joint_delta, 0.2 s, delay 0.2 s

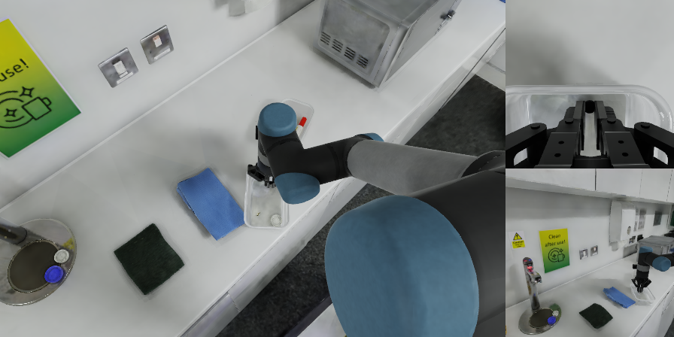R joints -203 -71 122 -141 -90 18, 498 -64 27, 0 0 -100, -66 -75 0, 8. Camera 229 211 832, 37 -29 -88, -63 -78 -1

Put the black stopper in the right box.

R486439434627500528492
